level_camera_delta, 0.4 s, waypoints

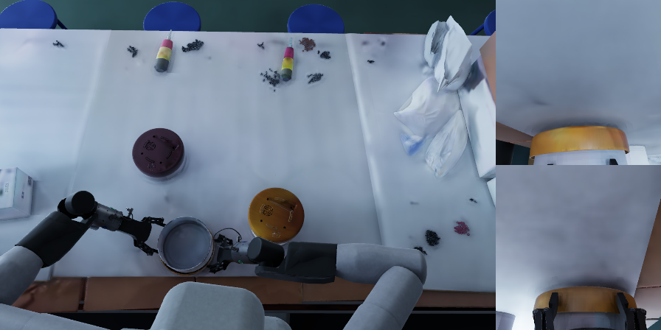R -78 1147 208, -57 81 14, -24 0 -97, 70. L -238 1115 247, 74 65 -18, 24 0 97, 70. Camera 1177, 2 92 40, 100 -2 0

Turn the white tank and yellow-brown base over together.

R491490501502500505500 L507496495499502497500
